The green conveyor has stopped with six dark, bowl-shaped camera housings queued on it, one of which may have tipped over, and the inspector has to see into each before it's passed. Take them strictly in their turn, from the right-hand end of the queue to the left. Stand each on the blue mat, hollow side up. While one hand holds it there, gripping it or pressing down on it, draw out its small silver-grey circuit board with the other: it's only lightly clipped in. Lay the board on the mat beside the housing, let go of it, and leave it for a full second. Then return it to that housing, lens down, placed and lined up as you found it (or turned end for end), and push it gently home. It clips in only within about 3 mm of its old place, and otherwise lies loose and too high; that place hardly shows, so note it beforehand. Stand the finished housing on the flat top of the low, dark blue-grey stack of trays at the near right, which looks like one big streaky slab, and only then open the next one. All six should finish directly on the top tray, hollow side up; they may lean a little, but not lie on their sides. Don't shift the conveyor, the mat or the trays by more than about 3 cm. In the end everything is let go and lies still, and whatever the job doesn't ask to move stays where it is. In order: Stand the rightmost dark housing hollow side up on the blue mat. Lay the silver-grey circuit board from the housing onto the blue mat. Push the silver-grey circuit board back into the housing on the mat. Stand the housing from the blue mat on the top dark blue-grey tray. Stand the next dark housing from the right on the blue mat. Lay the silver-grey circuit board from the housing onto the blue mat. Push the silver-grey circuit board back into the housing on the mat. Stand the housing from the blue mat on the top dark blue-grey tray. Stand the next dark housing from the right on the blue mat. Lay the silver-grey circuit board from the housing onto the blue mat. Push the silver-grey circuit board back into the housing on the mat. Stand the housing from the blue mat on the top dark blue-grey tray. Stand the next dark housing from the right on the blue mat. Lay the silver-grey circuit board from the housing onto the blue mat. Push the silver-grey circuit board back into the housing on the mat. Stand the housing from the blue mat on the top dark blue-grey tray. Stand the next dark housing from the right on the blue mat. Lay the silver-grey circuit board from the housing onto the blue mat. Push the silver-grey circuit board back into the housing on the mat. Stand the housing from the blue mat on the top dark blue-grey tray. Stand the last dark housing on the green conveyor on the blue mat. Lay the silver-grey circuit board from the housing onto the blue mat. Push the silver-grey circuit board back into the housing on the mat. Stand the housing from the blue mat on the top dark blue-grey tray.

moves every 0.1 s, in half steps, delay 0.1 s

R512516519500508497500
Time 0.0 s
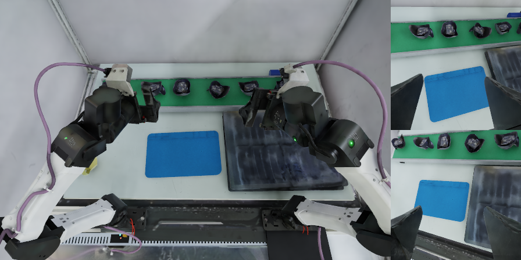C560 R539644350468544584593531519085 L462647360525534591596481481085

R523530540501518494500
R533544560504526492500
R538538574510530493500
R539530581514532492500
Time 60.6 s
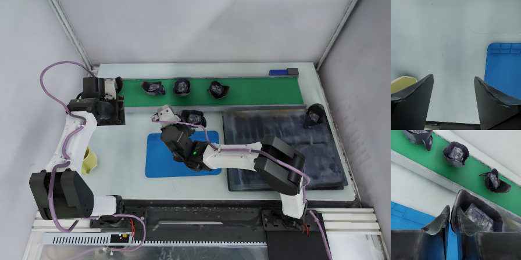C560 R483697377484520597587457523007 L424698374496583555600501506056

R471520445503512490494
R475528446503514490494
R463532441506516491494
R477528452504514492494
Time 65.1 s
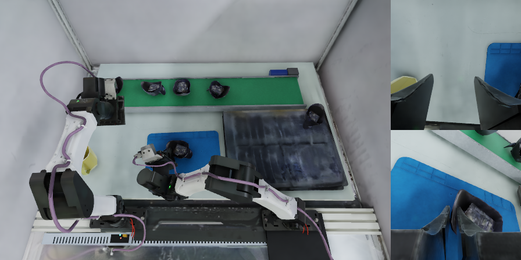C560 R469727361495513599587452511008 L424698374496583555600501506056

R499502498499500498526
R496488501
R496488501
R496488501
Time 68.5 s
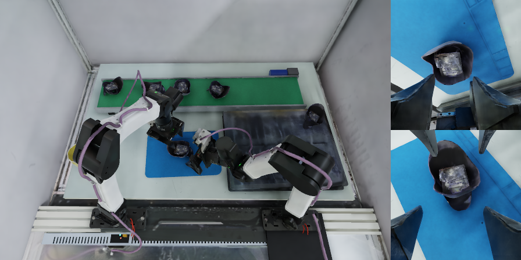C560 R492727354418536544548504587084 L478719364499600506547495588052

R475444516520492520500 L501516474490500503500
R478446517519494518500 L501516474490502503500
R479448516519494516500 L499516473490502503500
R482450516519496516500 L499516473491502504500
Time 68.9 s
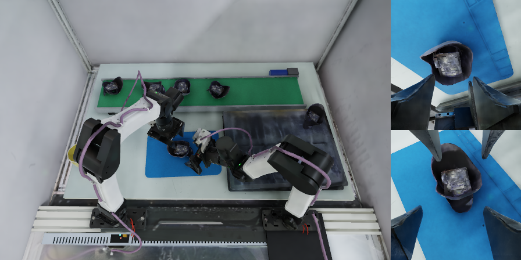C560 R491726354416534543547504588084 L479720364499600506546495588052

R484456515515496514500 L498514477491502504500
R485462514511498512500 L498508484494500502500
R489472508509498508500 L497502492
R492480506505500506500 L496500495
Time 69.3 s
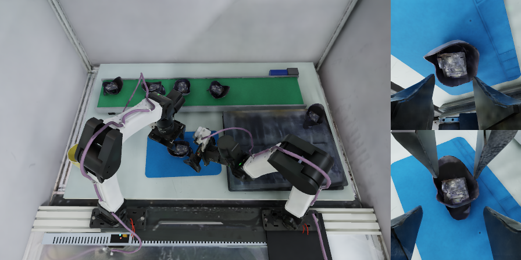C560 R490721355414527543545501589084 L479722362498600503547498588052

R495488504 L498498497
R497496502 L498498497
L498498497
hold
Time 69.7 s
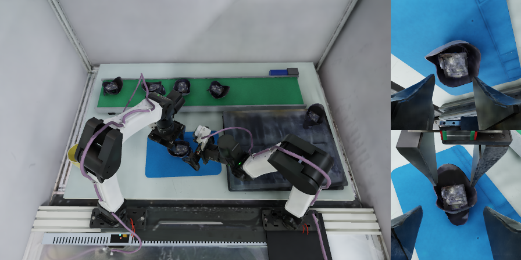C560 R489720356413525543545500589084 L479722362498600503547498588052

R502504499
R502504499
R502504499
R502504499
R502504499
R502504499 L500496503
R502504499 L500496503
R497510502499496498500
R493514508499494498500 L500496503
R487518512500490500500 L500496503
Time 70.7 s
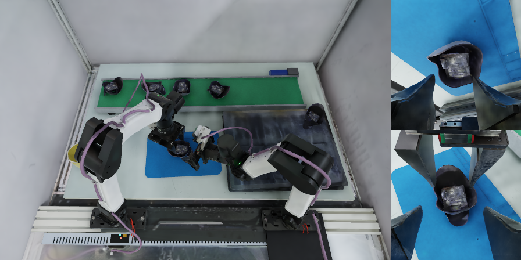C560 R488720356413525543544500590084 L479722361498600502547499588052

R486522515500488500500 L500496503
R484520512501486502500 L500496503
R483516510502484503500
R479512508504482505500
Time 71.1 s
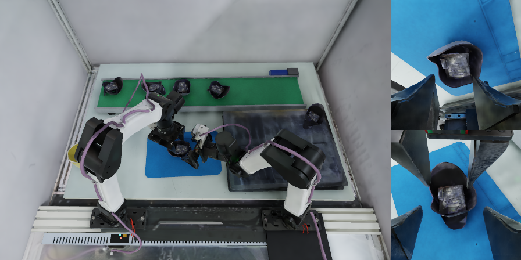C560 R487724359412527538540503591084 L479722361498600502547499588052

R478512507506482505500
R478512504506484505500
R478514504506484505500
R478512504505488504500
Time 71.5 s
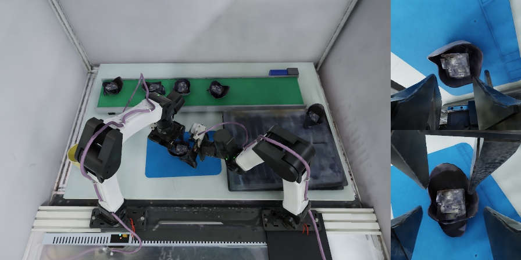C560 R484726360409525533535504594084 L479722361498600502547499588052

R479512506507492502500
R481514504507494502500
R481516504507496502500
R480518503506496501500
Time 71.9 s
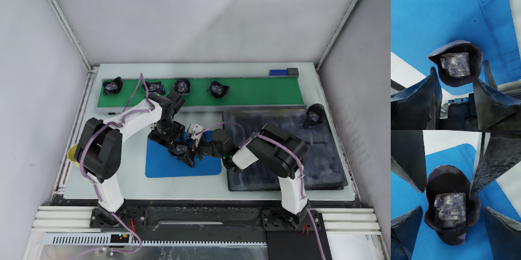C560 R482729361408524531533504594084 L479722361498600502547499588052

R480516503506496501500
R482510503506498501500
R487506500506498501500
R492504496
